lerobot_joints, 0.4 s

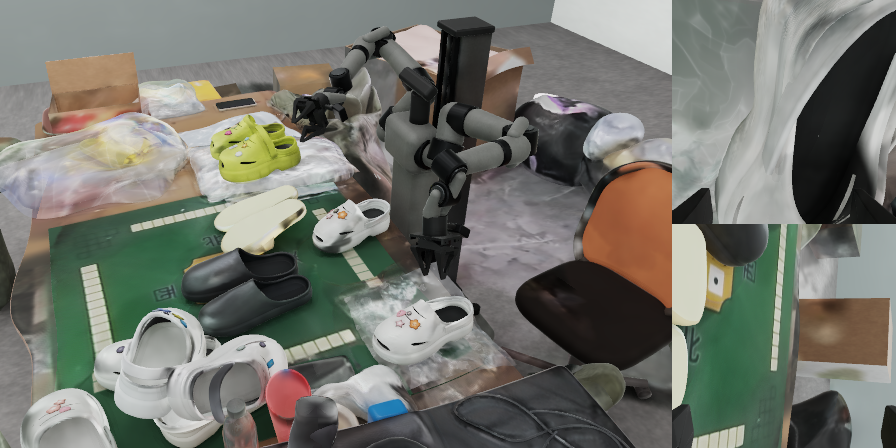R joints -123 76 -96 -136 28 9 -7, 359 -13 264, 72 61 -32, 34 9 94, 68. L joints -116 97 -95 -91 -68 -78 -34, 206 541 122, 14 41 -90, -38 86 34, 50. Camera 798 1497 1013, -28 -78 -56, -94 34 0
{"right_j1.pos": -123.3, "right_j2.pos": 75.5, "right_j3.pos": -95.8, "right_j4.pos": -135.8, "right_j5.pos": 28.0, "right_j6.pos": 9.0, "right_j7.pos": -7.3, "right_grip.pos": 75, "left_j1.pos": -116.3, "left_j2.pos": 97.4, "left_j3.pos": -94.5, "left_j4.pos": -90.9, "left_j5.pos": -68.2, "left_j6.pos": -78.3, "left_j7.pos": -34.5, "left_grip.pos": 55}

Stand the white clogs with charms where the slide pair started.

{"right_j1.pos": -123.3, "right_j2.pos": 75.5, "right_j3.pos": -95.8, "right_j4.pos": -135.8, "right_j5.pos": 28.0, "right_j6.pos": 9.0, "right_j7.pos": -7.3, "right_grip.pos": 76, "left_j1.pos": -108.7, "left_j2.pos": 95.6, "left_j3.pos": -98.1, "left_j4.pos": -88.5, "left_j5.pos": -78.2, "left_j6.pos": -67.8, "left_j7.pos": -22.8, "left_grip.pos": 55}
